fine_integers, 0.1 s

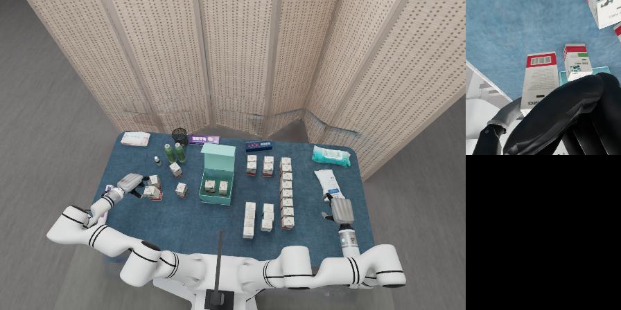R 301 -421 262, 36 58 -73, 89 0 45, 56, tips -23 90 129, -32 141 135, -30 88 80, -45 93 66, -61 88 57. L 342 397 190, -7 -62 -78, 98 -17 5, 38, tips -5 89 129, 12 126 143, 18 90 83, 33 90 74, 51 91 69. Camera -86 -44 1317, 50 4 -86, 7 -100 0
30120,-42078,26229,-18376,-21458,-11022,5566,-2256,9000,12939,-3152,14094,13543,-2967,8758,7954,-4550,9265,6613,-6061,8781,5721,34183,39717,18975,19994,16543,-6581,3807,-538,8877,12909,1162,12561,14294,1815,9012,8329,3304,8984,7369,5116,9094,6921

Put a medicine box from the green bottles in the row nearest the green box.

30127,-42050,26245,-18370,-21440,-11040,5587,-2255,9006,12935,-3153,14075,13543,-2966,8758,7954,-4549,9266,6612,-6058,8783,5717,35294,33144,20381,19625,15995,-6839,2114,-530,8842,12945,1162,12560,14293,1813,9013,8325,3305,8983,7373,5116,9094,6920
